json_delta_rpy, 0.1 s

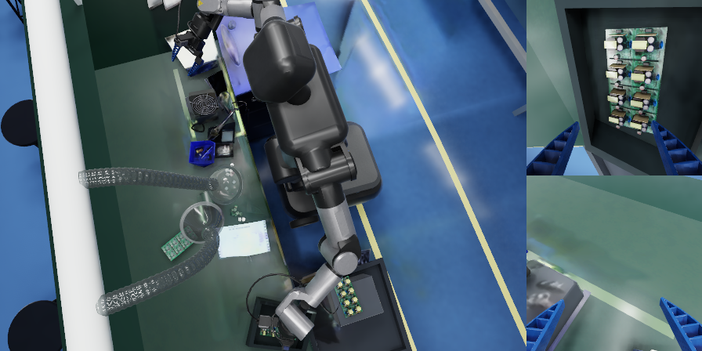R 346 -513 179, 70 39 -59, 50 -87 1, 102. L 226 711 84, 15 35 -92, -38 -84 -39, 77. Camera 217 368 1385, -7 -23 -97, -96 28 0

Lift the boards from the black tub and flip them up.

{"left": {"position": {"x": -0.2, "y": -0.9, "z": -0.4}, "grip": 0.77}}
